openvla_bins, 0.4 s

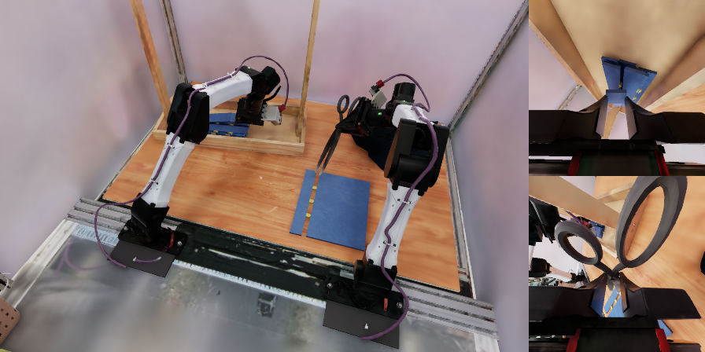R 254 -162 996, -71 -17 68, 61 32 72, 25. L -91 -216 1123, -17 26 95, -15 95 -28, 35. Camera 810, 0 -64 -77

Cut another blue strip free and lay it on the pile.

128 127 128 128 128 128 0 132 131 144 116 132 127 57
